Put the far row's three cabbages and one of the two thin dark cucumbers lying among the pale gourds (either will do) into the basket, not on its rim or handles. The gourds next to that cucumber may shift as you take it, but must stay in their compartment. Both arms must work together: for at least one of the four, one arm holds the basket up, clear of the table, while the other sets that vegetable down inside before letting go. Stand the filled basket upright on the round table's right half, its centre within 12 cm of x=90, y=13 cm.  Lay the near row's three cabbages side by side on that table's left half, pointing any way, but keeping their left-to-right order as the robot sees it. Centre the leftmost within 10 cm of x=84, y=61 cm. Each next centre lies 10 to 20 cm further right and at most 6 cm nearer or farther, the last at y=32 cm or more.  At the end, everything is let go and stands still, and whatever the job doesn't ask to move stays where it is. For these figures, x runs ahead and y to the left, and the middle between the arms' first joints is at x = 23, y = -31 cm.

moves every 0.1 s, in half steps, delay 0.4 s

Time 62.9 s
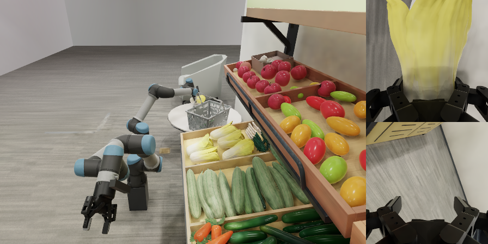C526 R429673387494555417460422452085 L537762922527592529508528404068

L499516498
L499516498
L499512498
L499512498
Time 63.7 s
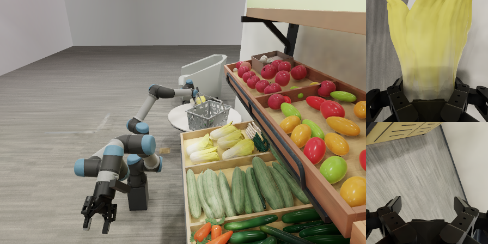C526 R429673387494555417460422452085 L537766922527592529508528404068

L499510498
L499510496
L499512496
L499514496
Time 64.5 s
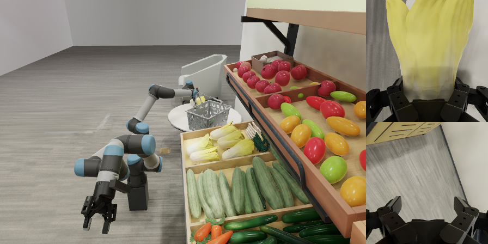C526 R429673387494555417460422452085 L537767922527592529509528404068

L500500500500500500490
hold
hold
L499504498
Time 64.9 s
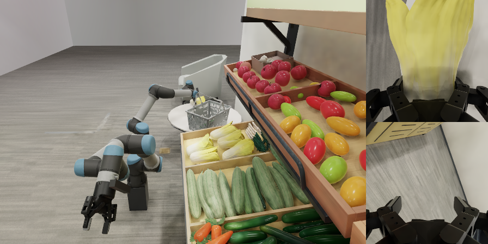C526 R429673387494555417460422452085 L537767922528591530509528405068

L499504498
L499504498
hold
hold
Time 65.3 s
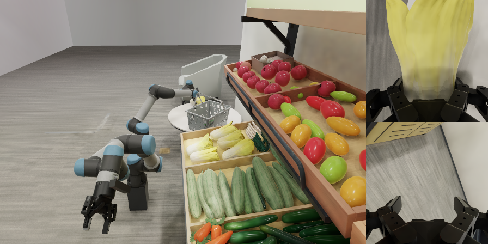C526 R429673387494555417460422452085 L538767923528591530509529405068

hold
hold
L500500500500500500517
L500500500500500500517
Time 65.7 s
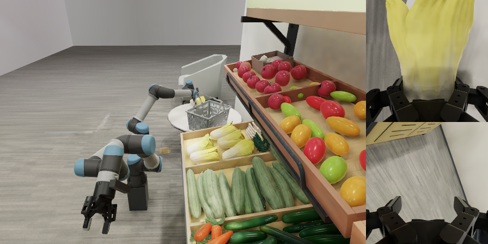C526 R429673387494555417460422452085 L537767923528591530509528405068

L500500500500500500517
L500500500500500500513
hold
hold
hold
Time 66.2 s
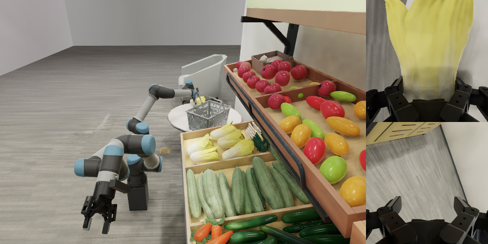C526 R429673387494555417460422452085 L537767923528591530509528405078

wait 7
L489458487
L478414472
L477386447
L486392430497500499500
L496404412497502497500
L500408401
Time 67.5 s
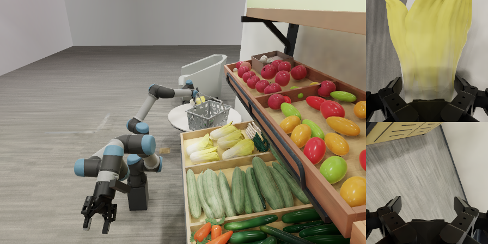C526 R429673387494555417460422452085 L536764921527592529509528404085

L504412393497502497500
L505412393495502498500
L504412393494502496500
L504412393
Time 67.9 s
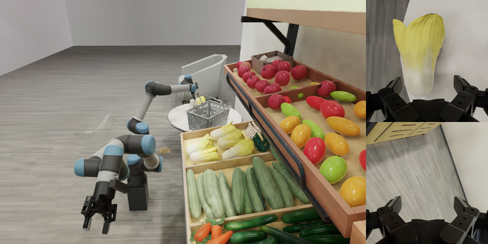C526 R429673387494555417460422452085 L534747909528592528508527404085

L503414392497500497500
L505414391495502498500
L503414392495502498500
L504414393495502498500
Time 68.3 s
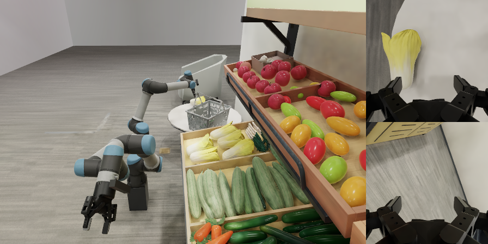C526 R429673387494555417460422452085 L534732890530592525508523403085

L503414392497502497500
L503414392496502495500
L501412392496502495500
L502414394495500498500
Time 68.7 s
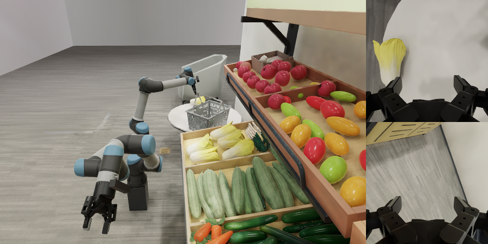C526 R429673387494555417460422452085 L535718871531593522507520402085

L502414394495502498500
L504414393
L503412392496502495500
L503412392496500495500
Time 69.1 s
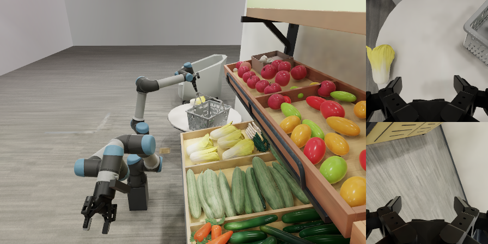C526 R429673387494555417460422452085 L536704852533593518506517402085

L501410392494502496500
L502412394
L501440431
L498468468
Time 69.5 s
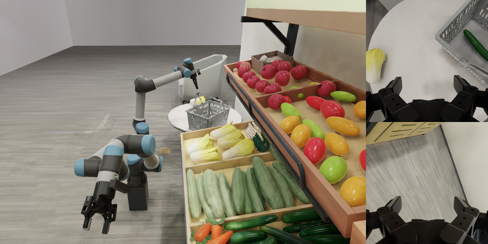C526 R429673387494555417460422452085 L537690833533593515506514401085

L497490499
L497492499
L497492499
L497492499
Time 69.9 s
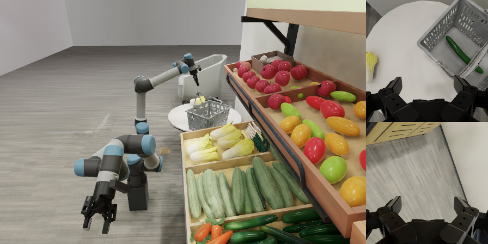C526 R429673387494555417460422452085 L537678818534593513505512401085

L497494499
hold
hold
hold
hold
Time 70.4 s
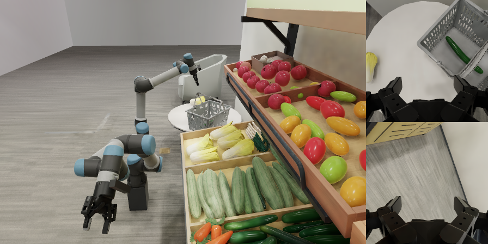C526 R429673387494555417460422452085 L537678818535593513505512401085

L506500493
L522502474497500499500
L549504444497500497500
L574508409496500495500
L595510375496500495500
L607514340494500496500
L615518305492500495500
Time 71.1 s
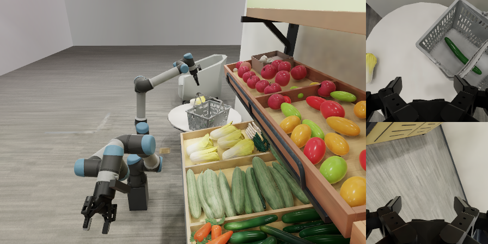C526 R429673387494555417460422452085 L539677815535593513505512401085

L615520271491500493500
L606520238490500491500
L590522207488500492500
L552516304492500495500
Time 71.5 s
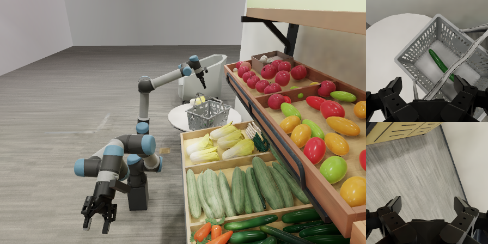C526 R429673387494555417460422452085 L555679792538592510506508401085

L538516288490500495500
L521518251487500494500
L517516274490500495500
L494518270488500496500
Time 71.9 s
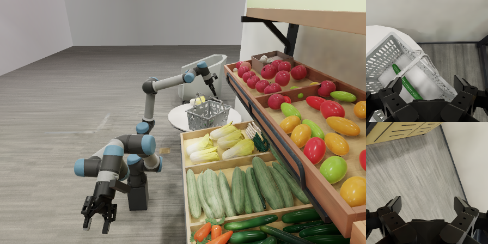C526 R429673387494555417460422452085 L572682746543590504506501400085

L472518240485500495500
L473518264485500495500
L451518270486500497500
L425520252484502498500
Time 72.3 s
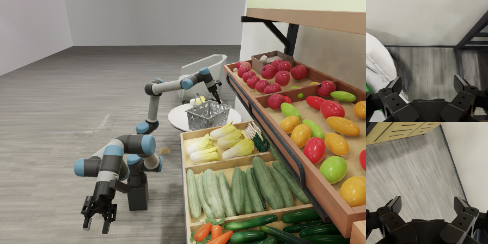C526 R429673387494555417460422452085 L576684708546589498506494400085

L429518279487502499500
L413518293487502499500
L391518287485500499500
L399518307487502499500
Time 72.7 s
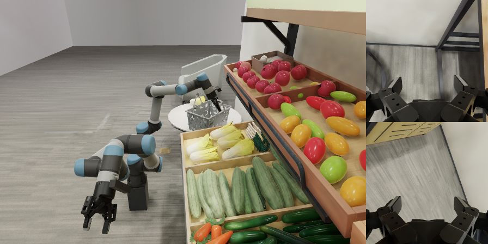C526 R429673387494555417460422452085 L569686666548587490506485401085

L393516329485502499500
L379516332486502501500
L334520288482502503500
L346518326484502504500
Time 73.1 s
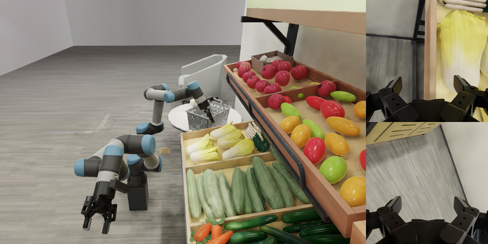C526 R429673387494555417460422452085 L551689624549585481505475403085

L368516365486502503500
L398514402490502502500
L438510440
L474508472
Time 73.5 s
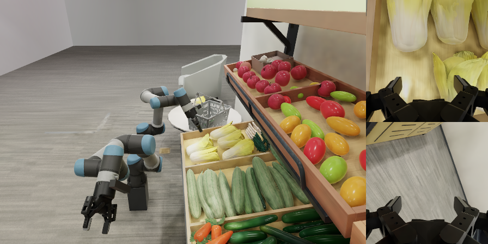C526 R429673387494555417460422452085 L528691594548583472504466406085

L495506491
L499508496
L499508498
L499508498
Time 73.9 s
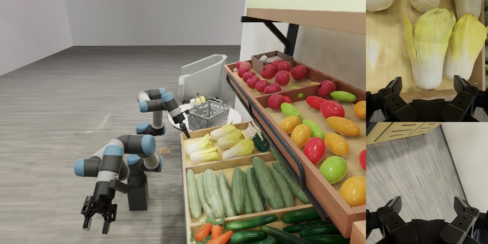C526 R429673387494555417460422452085 L511692578547581466503460408085

L501506497
L501504497
hold
hold
hold
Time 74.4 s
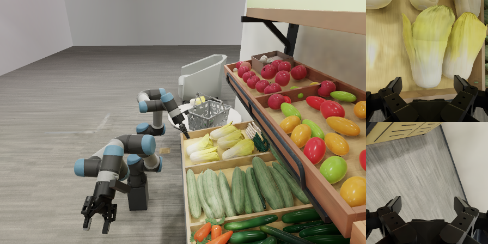C526 R429673387494555417460422452085 L510692577547581467503460408085

hold
L503508497
L506514493503498501500
L510520492
L512518491504498500500
L510516494
L510516494504498500500
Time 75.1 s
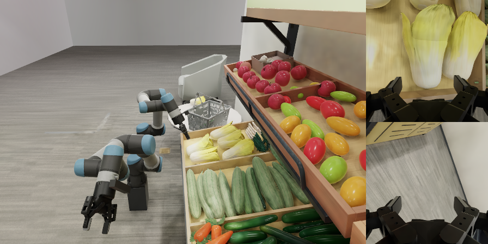C526 R429673387494555417460422452085 L511693576547582467503461408085

L510518494
L512520493505498502500
L512518493
L511514496504498500500
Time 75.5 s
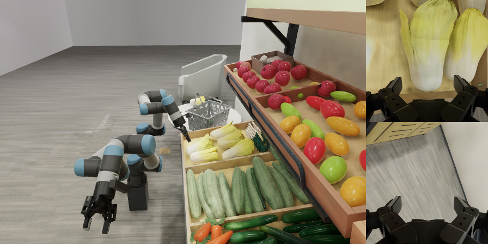C526 R429673387494555417460422452085 L512696575547582469504463407085

L511514496
L513516495
L512518493501498502500
L511516496
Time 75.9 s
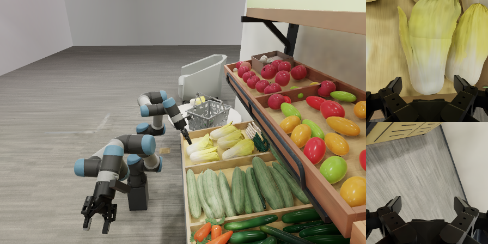C526 R429673387494555417460422452085 L514700573547584471505465406085

L511516496
L514516497
L513518495
L514518497
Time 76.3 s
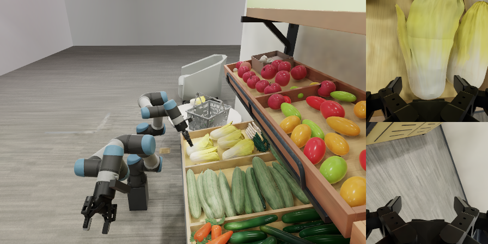C526 R429673387494555417460422452085 L515702572547584473506466406085

L513518495
L514520497
L509514496
L510512498
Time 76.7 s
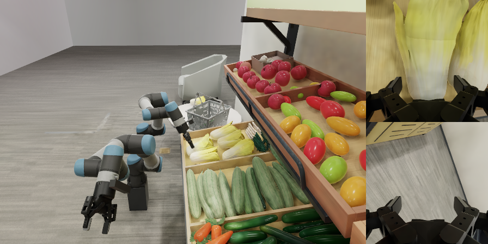C526 R429673387494555417460422452085 L517705571547584473506466406085

L510510498
L512512498
L510512498
L508510499
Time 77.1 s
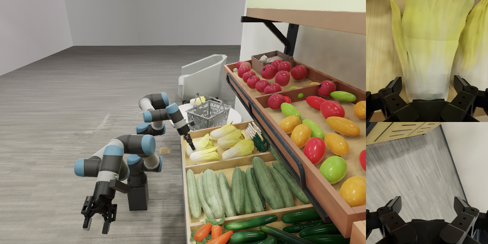C526 R429673387494555417460422452085 L519708571547584473506466406085

L506508500
L508508499
L508508499
L508508499
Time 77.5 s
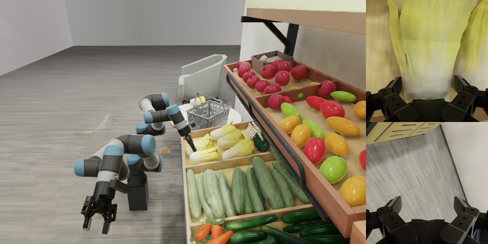C526 R429673387494555417460422452085 L520709570547584473506466406085

L506506500
L508506499
L509504501
L509504501
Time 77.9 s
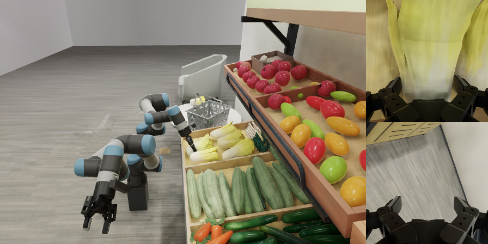C526 R429673387494555417460422452085 L521710570547584473506466406085

L506504500
L506504500
L506502500
L506502500
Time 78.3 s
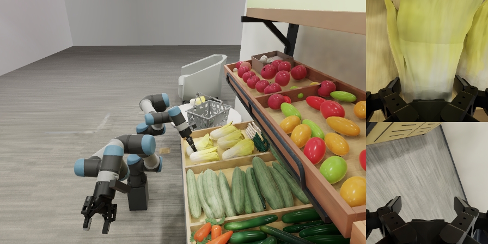C526 R429673387494555417460422452085 L522711570547584473506466406085

L506504500
L506504500
L508504499
L508504499
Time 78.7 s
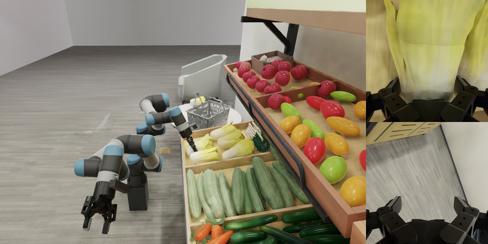C526 R429673387494555417460422452085 L522712569547584473506466406085

L506504500
L504500500
hold
hold
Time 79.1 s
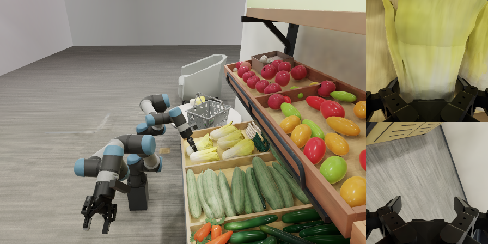C526 R429673387494555417460422452085 L523713569547584473506466406085

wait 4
L500498500502500499460
L498498501502500499460
L498496501500500500460
L496498501500500500460
L496498501500500500460
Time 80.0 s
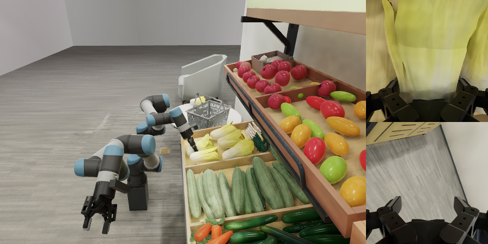C526 R429673387494555417460422452085 L524713569547584473506466406084

L496498501500500500460
L492458501
L486418501
L478394515500498500490
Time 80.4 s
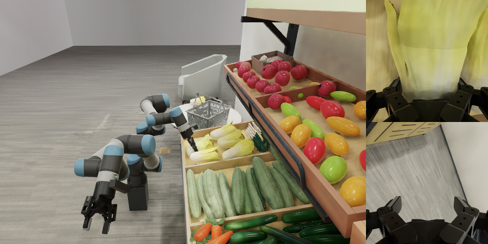C526 R429673387494555417460422452085 L524712569547584473506467406076

L474402527500494500490
L468414551500490500490
L464416568500486500490
L460420580499484498490
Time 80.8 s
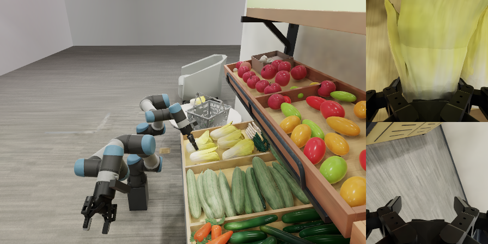C526 R429673387494555417460422452085 L523704570547584473507466406076

L461420582499484498490
L461422582499484498490
L462422584500484500490
L472448554500490500490
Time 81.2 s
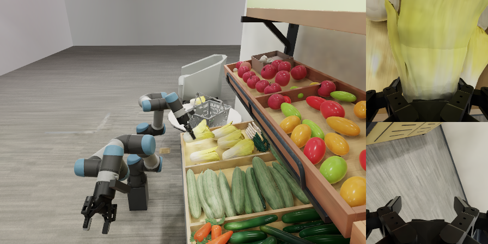C526 R429673387494555417460422452085 L518689579548584477513467406076

L486472525
L495492504
L497494503
L497494503
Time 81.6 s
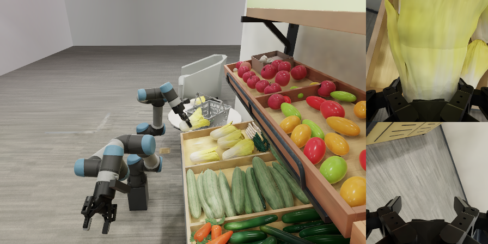C526 R429673387494555417460422452085 L511677592551584482522467408076

L498496501
hold
hold
hold
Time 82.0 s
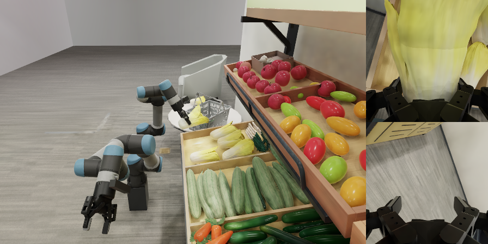C526 R429673387494555417460422452085 L510675594551584482523467408076

hold
L507500506
L525500520503500501490
L553502544505500502490
L586504572508500503490
L611510598508500505490
L630510625511502506490
L643508653511502506490
L652508681512502508490
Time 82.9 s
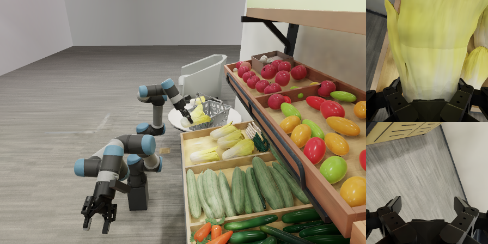C526 R429673387494555417460422452085 L516675599550585483523469408076

L652506709510502509490
L649506734510504509490
L638506755509504507490
L624504774507504508490
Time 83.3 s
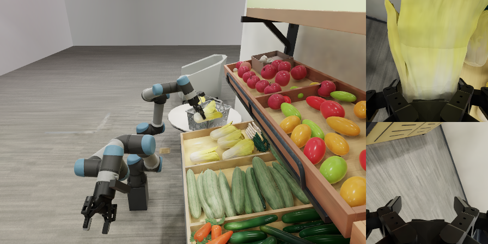C526 R429673387494555417460422452085 L539676622547587489523476406076

L605502792505504509490
L562500693504504505490
L545500699503504503490
L533500723503504501490
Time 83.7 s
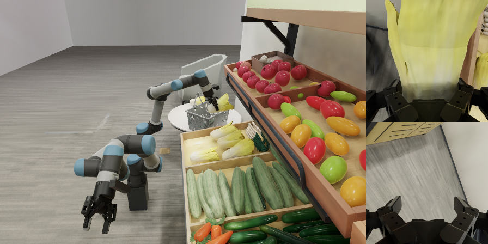C526 R429673387494555417460422452085 L565677664542590493522483404076

L530500703
L513498699500504500490
L499496719500506500490
L484494802501506497490
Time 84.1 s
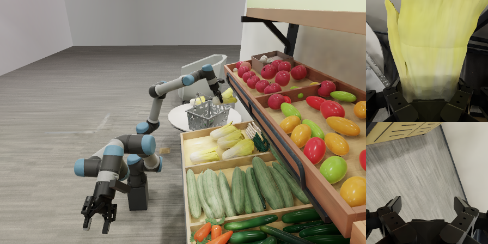C526 R429673387494555417460422452085 L577677704539592494520486403076

L462492789503506497490
L444490771502506495490
L429490749504506494490
L422490724503504492490
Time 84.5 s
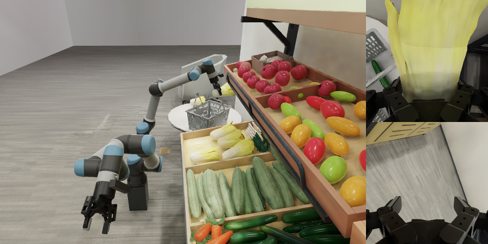C526 R429673387494555417460422452085 L579676745539592494517486402076

L417490700503504492490
L419490673503504492490
L423490644503504492490
L434492612504502494490
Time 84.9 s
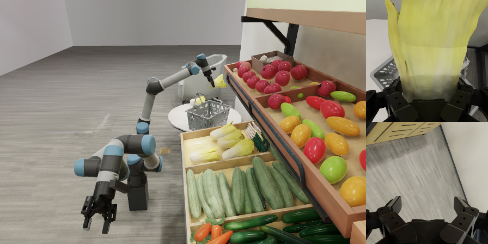C526 R429673387494555417460422452085 L569674793541591494513488402076

L448494582
L468498549501500497490
L485500523
L497502508
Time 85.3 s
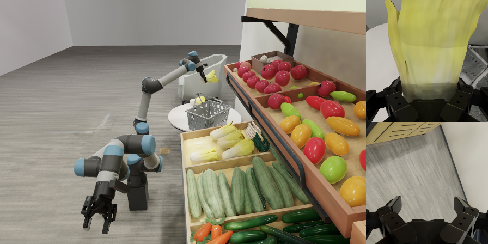C526 R429673387494555417460422452085 L555673822545589495510490401076

hold
hold
L501504504
L501504504
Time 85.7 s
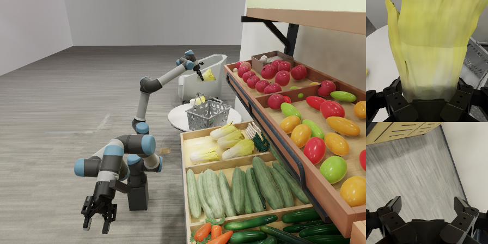C526 R429673387494555417460422452085 L549672831547588496509490401076

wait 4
L508536527500500504490
L520630595496500512490
L520756683492500523490
L510708648494500517490
L480758669490500519490
L445794674486500520490
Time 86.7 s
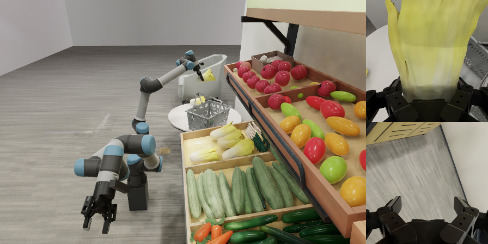C526 R429673387494555417460422452085 L550676834546589495510490401076

L446762654486500518490
L435716613486500514490
L448646570490500508490
L454626559492500507490
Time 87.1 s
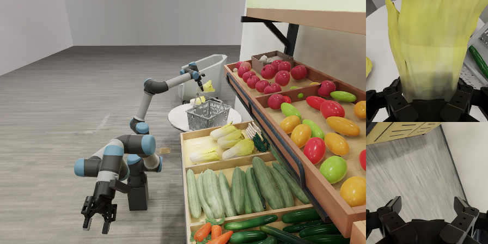C526 R429673387494555417460422452085 L550718863535593491511486402076

L488532513
hold
hold
hold
